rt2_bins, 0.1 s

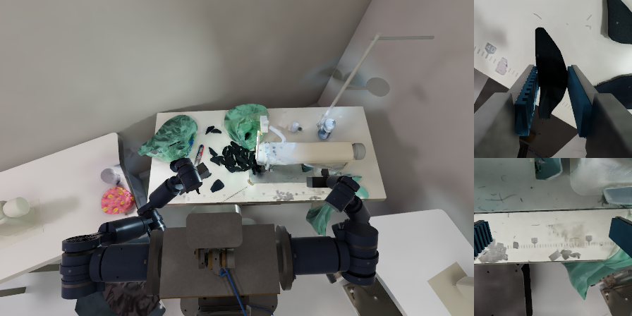R 314 -429 135, 32 1 -95, -2 -100 -2, 92. L 327 141 67, 0 0 -100, 58 -81 0, 22. Camera 1 -37 1238, 37 -2 -93, -4 -100 1

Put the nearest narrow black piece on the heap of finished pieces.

0 128 128 128 128 128 128 1 130 126 127 128 128 128 215
